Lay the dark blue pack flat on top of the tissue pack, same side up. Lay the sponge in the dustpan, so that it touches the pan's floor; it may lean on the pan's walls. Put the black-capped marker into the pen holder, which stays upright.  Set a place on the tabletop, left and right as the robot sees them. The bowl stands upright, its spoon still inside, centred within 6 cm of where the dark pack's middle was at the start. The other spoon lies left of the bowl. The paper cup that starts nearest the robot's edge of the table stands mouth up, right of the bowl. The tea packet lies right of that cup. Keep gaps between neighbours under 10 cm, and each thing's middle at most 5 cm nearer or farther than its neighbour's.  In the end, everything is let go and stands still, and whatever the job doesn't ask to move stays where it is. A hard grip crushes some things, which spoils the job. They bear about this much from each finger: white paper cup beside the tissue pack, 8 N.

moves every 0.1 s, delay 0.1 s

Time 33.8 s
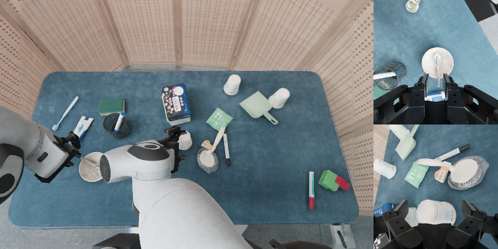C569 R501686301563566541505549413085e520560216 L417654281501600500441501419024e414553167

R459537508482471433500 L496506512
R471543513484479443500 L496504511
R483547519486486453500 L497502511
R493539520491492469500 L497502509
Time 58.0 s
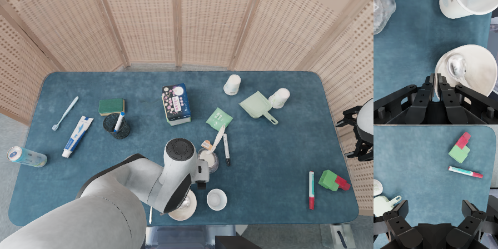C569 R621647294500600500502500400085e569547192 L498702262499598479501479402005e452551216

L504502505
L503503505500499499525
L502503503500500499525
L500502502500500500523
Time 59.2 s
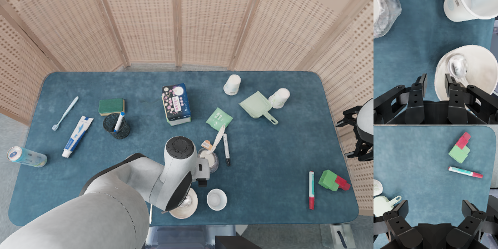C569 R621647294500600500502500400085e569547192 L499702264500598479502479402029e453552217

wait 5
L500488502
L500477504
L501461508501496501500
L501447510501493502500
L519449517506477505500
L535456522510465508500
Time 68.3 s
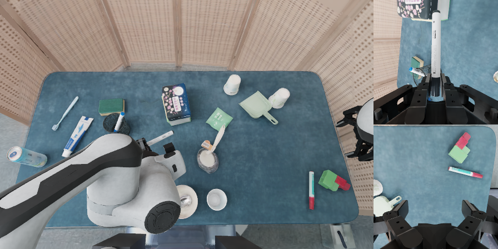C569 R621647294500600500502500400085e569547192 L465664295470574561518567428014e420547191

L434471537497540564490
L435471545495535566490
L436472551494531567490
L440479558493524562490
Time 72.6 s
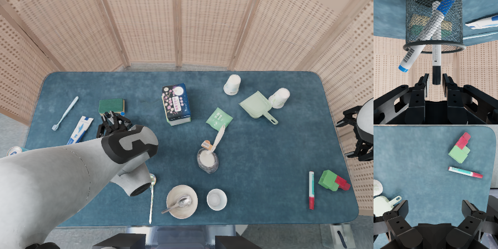C569 R621647294500600500502500400085e569547192 L427679328450528582414499448027e447554228

hold
hold
hold
hold
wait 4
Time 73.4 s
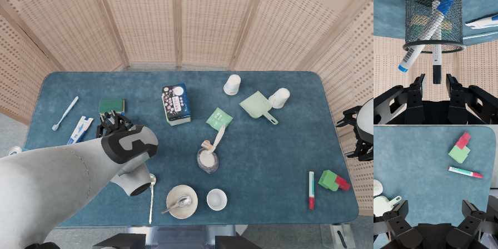C569 R621647294500600500502500400085e569547192 L427678328450527582414499448034e447554228

hold
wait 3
L506497489
L512494480
L521483469500498497500
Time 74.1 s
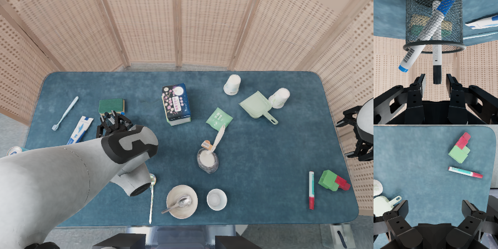C569 R621647294500600500502500400085e569547192 L428679328451527582414499449034e447554227

L528472460500497494500
L547462469501493486500
L563456480502491479500
L577463499502487471516
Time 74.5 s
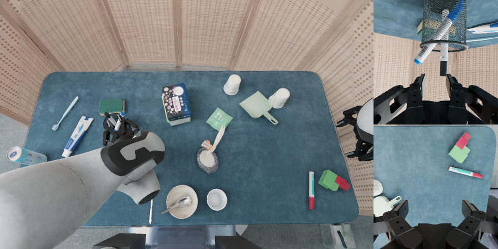C569 R621647294500600500502500400085e569547192 L437674322450530581416507446034e446551221

L584473514501485465516
L586485526501480460513
L586495534501476456500
L587504538502471454500
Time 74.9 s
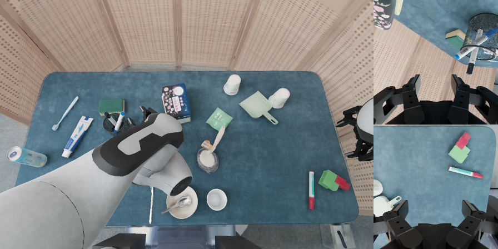C569 R621647294500600500502500400085e569547192 L461665325451544575433536435050e445550215

L589511541502467454500
L591518542502464456500
L594521544502462457500
L595527545501460460500
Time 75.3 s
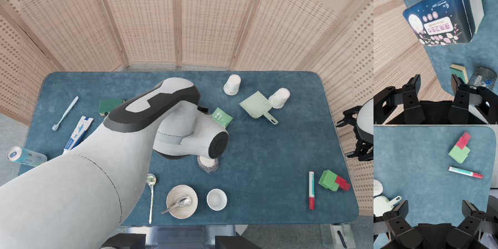C569 R621647294500600500502500400085e569547192 L484664334453564560481559422050e454554223

L595530546501459463500
L585544544501460468500
L577556541500461472500
L559571534499465478500
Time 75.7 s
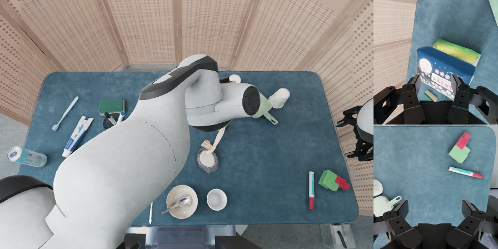C569 R621647294500600500502500400085e569547192 L508673345459580543535558426050e466567237

L544580528498469482500
L529571522499477487500
L520558517499483490500
L517531513500490493500
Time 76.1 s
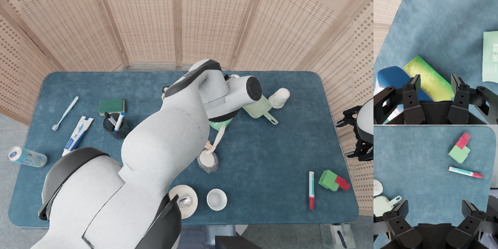C569 R621647294500600500502500400085e569547192 L517697350461587530564549441050e475584249

L517508511501495494500
L518494509501498495500
L518488507501500495500
L516488505500500495500
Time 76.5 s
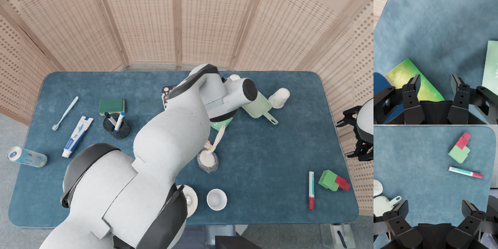C569 R621647294500600500502500400085e569547192 L517704352461588528568548445050e477591253

L514490503500500496500
L511493502500501497500
L507495501
L504498500
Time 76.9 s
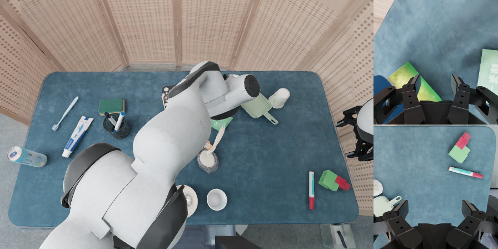C569 R621647294500600500502500400085e569547192 L520702353464589528571546446050e477591253

L502499499
hold
hold
hold
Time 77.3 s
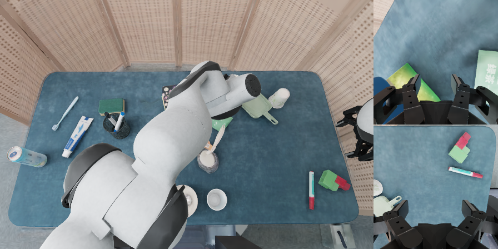C569 R621647294500600500502500400085e569547192 L521702353464589528570545445050e477591253

L498500500
L498500500
L498500500
hold
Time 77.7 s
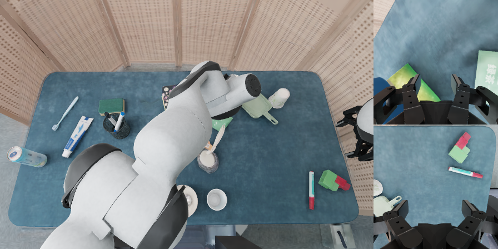C569 R621647294500600500502500400085e569547192 L521702353464589528570545445050e477591253

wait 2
L500506499
L500511499
L501515500499501500500
L502518501
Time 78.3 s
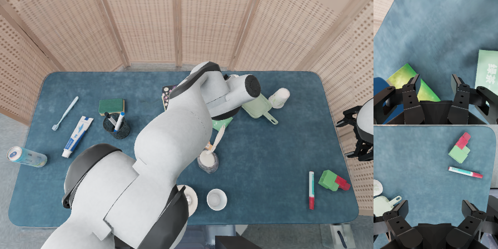C569 R621647294500600500502500400085e569547192 L521703353464589528570546445050e478592253

L504519501
L506518500
L509516499
L512513498
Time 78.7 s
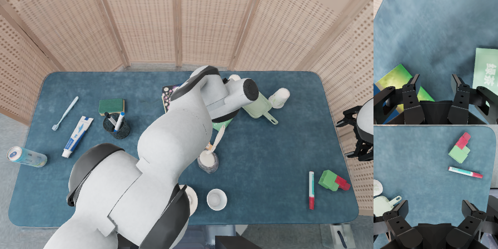C569 R621647294500600500502500400085e569547192 L521707352464589528569545443050e478593253

L514510497
L516508496
L517506496
L517504496
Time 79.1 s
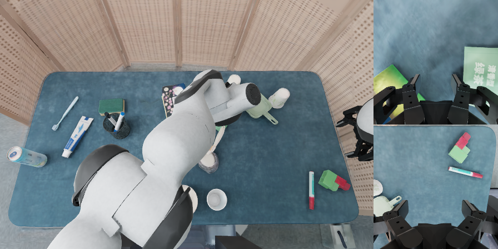C569 R621647294500600500502500400085e569547192 L524710349465589527568545442050e480594252

L518505495
L519505494
L521505492
L522504490
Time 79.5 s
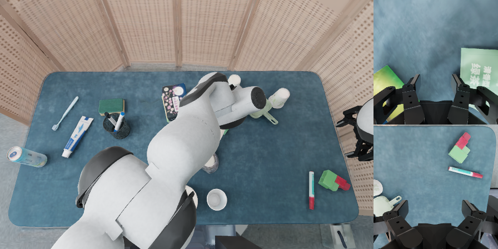C569 R621647294500600500502500400085e569547192 L529710347466590528568545442050e482595251

L526504487
L530504483501497501500
L535504480501497501500
L538505477501497501500
